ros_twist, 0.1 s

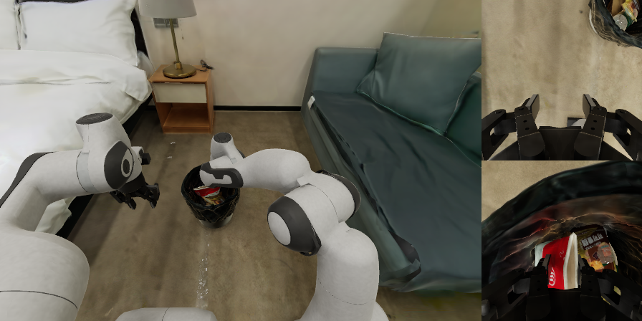R 601 128 214, 17 11 -98, -83 -53 -20, 29. L 326 349 420, 1 0 -100, 8 -100 0, 55. Camera -56 46 980, 73 -3 -68, -2 -100 2

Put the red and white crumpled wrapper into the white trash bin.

right_twist: {linear: {x: -0.001, y: -0.001, z: -0.082}, angular: {x: 0.00, y: 0.00, z: 0.00}}
right_gripper: {position: 0.000}
left_twist: {linear: {x: 0.000, y: 0.000, z: 0.000}, angular: {x: 0.00, y: 0.00, z: 0.00}}
left_gripper: {position: 0.055}
